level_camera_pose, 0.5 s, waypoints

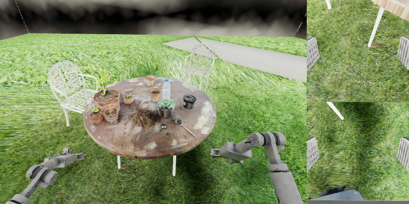R 375 692 474, 3 92 39, 96 8 -26, 81. L -460 756 544, -3 68 73, 100 1 3, 81. Base. Head 0 34. Camera 797, 1 56 83, 100 -1 0
R594673369503592539596508474081 L385689386497568573600501503081 B500500500 E500500

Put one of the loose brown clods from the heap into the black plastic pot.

R587651358504598519591505459081
